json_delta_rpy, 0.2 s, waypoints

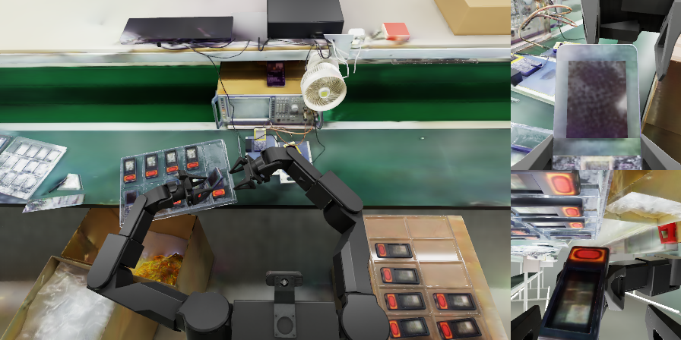R 488 164 898, -23 85 -47, -96 -26 0, 70. L 475 263 883, 41 -90 -16, -91 -42 6, 53. Camera -123 48 1860, 56 3 -83, 2 -100 -3

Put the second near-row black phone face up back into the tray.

{"right": {"position": {"x": -1.4, "y": -0.5, "z": -1.8}, "rotation": {"roll": -0.6, "pitch": 0.1, "yaw": 0.0}}, "left": {"position": {"x": -6.8, "y": 24.4, "z": -7.9}, "rotation": {"roll": 3.3, "pitch": 4.8, "yaw": 7.7}, "grip": 0.42}}
